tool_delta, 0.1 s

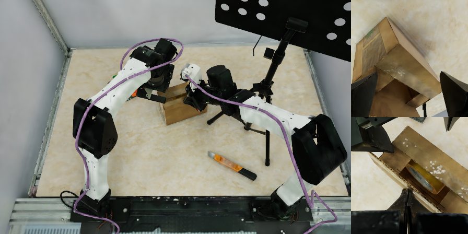R 11 796 508, -76 50 42, 49 1 87, 0. L -67 800 566, -9 93 35, 25 -32 91, 87. Camera 950, -3 87 48, 100 3 0

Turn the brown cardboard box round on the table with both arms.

R503502499500501499500 L494508472495492497501
